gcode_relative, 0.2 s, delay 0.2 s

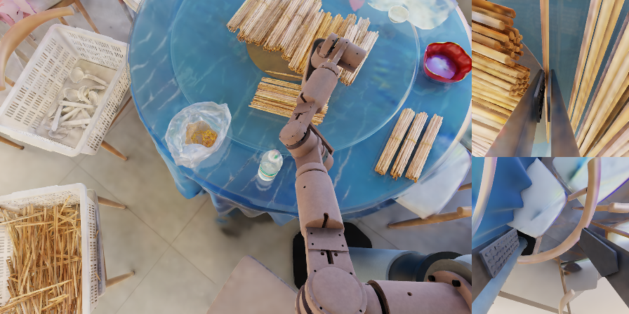R 430 -430 136, 3 -2 -100, -5 -100 2, 82. L 695 292 46, 29 -6 -96, -94 19 -29, 4. Camera 102 525 982, 28 3 -96, 3 -100 -2

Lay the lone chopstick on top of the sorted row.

T2 G91 G1 X-0.7 Y1.2 Z4.5 A0.2 B0.0 C0.0 S2.6
